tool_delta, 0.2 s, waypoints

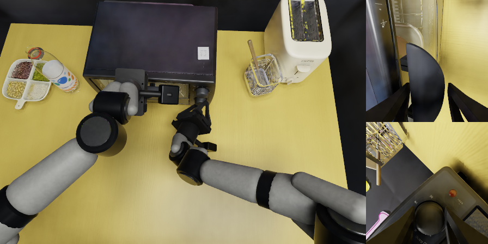R 45 625 233, 38 34 86, -71 70 4, 35. L -122 532 235, 3 92 39, -7 39 -92, 44. Camera 703, -1 96 28, 100 1 0

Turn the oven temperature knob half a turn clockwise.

R498500499477499543490 L499500500501500500501
